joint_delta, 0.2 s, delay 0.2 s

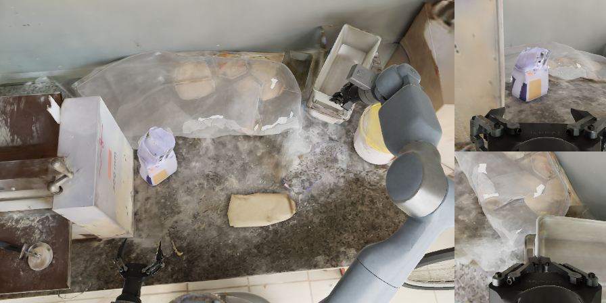R joints 66 55 -143 58 90 1 -48, 673 -413 217, 40 26 -88, 83 -51 23, 5. L joints 123 -81 -36 -134 -9 -6 7, 306 200 105, 95 -17 -24, -17 -99 2, 103. Camera 75 -48 1272, 39 -2 -92, -8 -100 -1

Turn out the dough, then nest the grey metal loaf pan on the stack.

R477500505465497518487495
